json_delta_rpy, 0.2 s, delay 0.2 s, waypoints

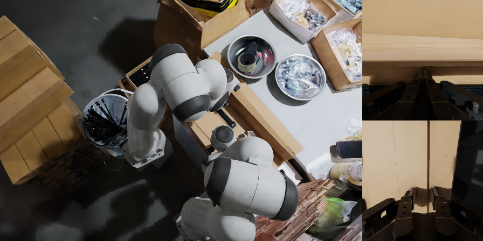R 244 -2 0, 8 0 -100, -100 -3 -8, 26. L 398 173 1, 7 -1 -100, 3 -100 1, 1. Camera -32 -59 1249, 16 21 -96, 79 -62 0

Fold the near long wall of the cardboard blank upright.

{"right": {"position": {"x": 0.7, "y": 0.6, "z": -3.1}, "rotation": {"roll": 0.1, "pitch": 0.0, "yaw": 0.0}}, "left": {"position": {"x": -4.5, "y": 1.4, "z": -7.1}, "rotation": {"roll": 0.4, "pitch": 0.6, "yaw": -0.1}, "grip": 0.01}}
